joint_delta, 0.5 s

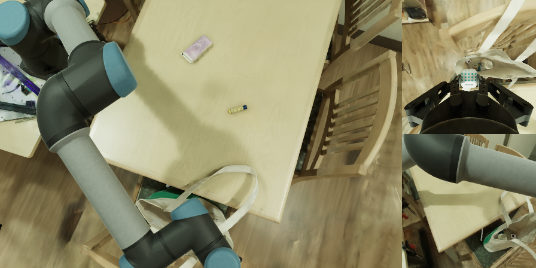R joints -218 -27 38 -101 -90 -303, 763 -425 139, 0 0 -100, -100 9 0, 41. Camera 681 -322 1119, -7 21 -97, 95 31 0

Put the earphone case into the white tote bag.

R500512515472500501460
